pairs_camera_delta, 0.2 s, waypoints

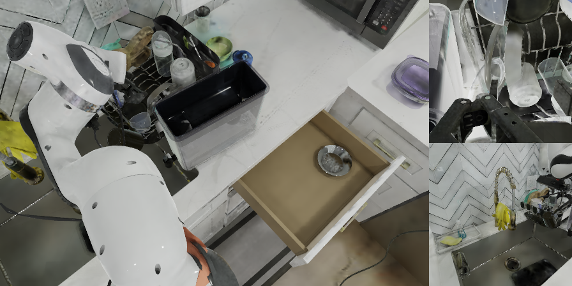R -213 -156 799, 31 3 95, -60 -77 21, 66. Camera 1118, 0 -45 -89

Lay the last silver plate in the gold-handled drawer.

position x=-3 y=-6 z=+12 rotation rx=-0.1 ry=-0.6 rz=+0.1 grip=+1
